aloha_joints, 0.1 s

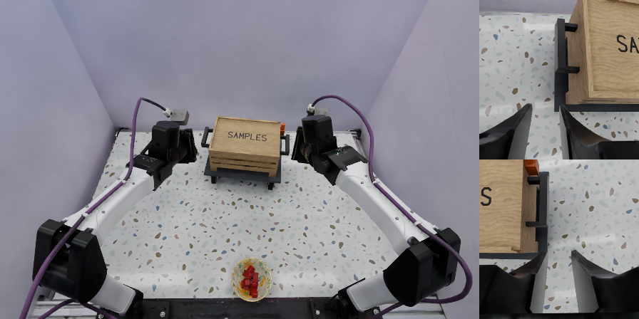R joints 22 86 81 -31 21 19, 414 -193 256, 82 -5 -57, -11 -99 -7, 27. L joints -19 89 72 -12 -6 -13, 443 162 229, 85 -19 -49, -13 -98 15, 29. Camera -110 21 871, 62 -2 -78, -2 -100 2
[-0.339, 1.549, 1.248, -0.202, -0.105, -0.224, 0.33, 0.381, 1.509, 1.409, -0.538, 0.365, 0.330, 0.32]

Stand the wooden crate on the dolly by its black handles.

[-0.346, 1.533, 1.260, -0.130, -0.095, -0.217, 0.32, 0.373, 1.470, 1.398, -0.507, 0.381, 0.324, 0.33]
